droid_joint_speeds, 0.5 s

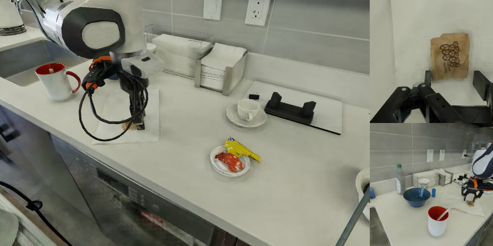R joints 35 6 -43 -153 9 157 38, 414 -68 15, 0 -1 -100, 79 61 -1, 60. Camera 66 -427 399, 67 40 -63, 51 -86 0

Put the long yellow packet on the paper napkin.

[-0.01, -0.31, -0.23, 0.00, -0.52, -0.16, 0.33, 0.32]
